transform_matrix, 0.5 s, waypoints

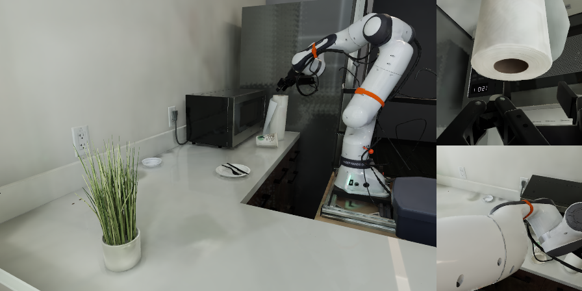R 463 -371 324, 65 -29 -70, 39 92 -2, 54. Camera -31 1297 447, 47 -84 -27, -87 -49 0
matrix: -0.653 0.392 0.648 0.463 0.263 0.920 -0.292 -0.371 -0.710 -0.020 -0.704 0.324; gripper: 0.054

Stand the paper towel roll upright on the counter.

matrix: -0.658 0.398 0.640 0.429 0.285 0.918 -0.277 -0.359 -0.697 0.000 -0.717 0.374
